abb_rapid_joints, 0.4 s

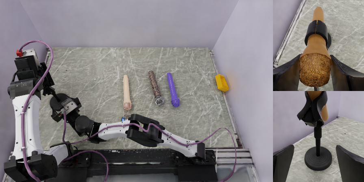R joints 79 148 107 56 36 -9, 229 340 174, 72 66 21, 67 -74 1, 78. L joints 14 63 71 -50 -10 -7, 279 400 272, 68 34 -65, 43 -90 -2, 49. Camera -181 9 964, 51 -3 -86, -2 -100 3
T_ROB_R: MoveAbsJ [79.3,148.4,107.0,56.1,36.0,-9.2], vmax, fine, tool0;
T_ROB_R: g_MoveTo 78.0;
T_ROB_L: MoveAbsJ [14.2,63.1,71.0,-50.0,-9.5,-7.0], vmax, fine, tool0;
T_ROB_L: g_MoveTo 49.4;

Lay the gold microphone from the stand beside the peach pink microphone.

T_ROB_R: g_MoveTo 77.9;
T_ROB_L: MoveAbsJ [10.4,64.3,70.5,-49.6,-18.1,-16.3], vmax, fine, tool0;
T_ROB_L: g_MoveTo 29.9;
